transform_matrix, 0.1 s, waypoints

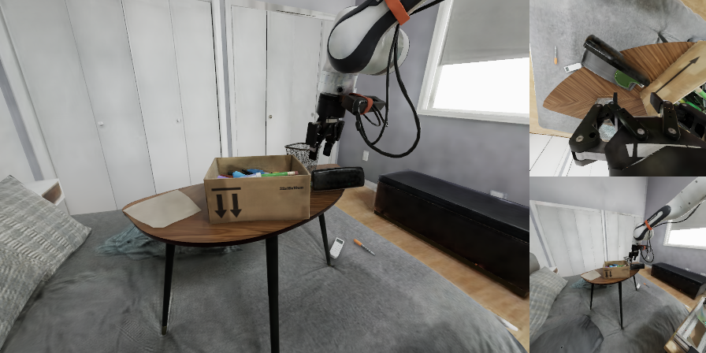R 605 82 106, 19 6 -98, -22 97 1, 66. Camera 121 552 261, 82 -48 -31, -52 -86 -3
matrix: -0.956 -0.223 0.193 0.605 -0.215 0.975 0.058 0.082 -0.201 0.014 -0.980 0.106; gripper: 0.066

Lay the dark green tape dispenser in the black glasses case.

matrix: -0.975 0.215 0.060 0.611 0.221 0.968 0.122 0.069 -0.032 0.133 -0.991 0.093; gripper: 0.065
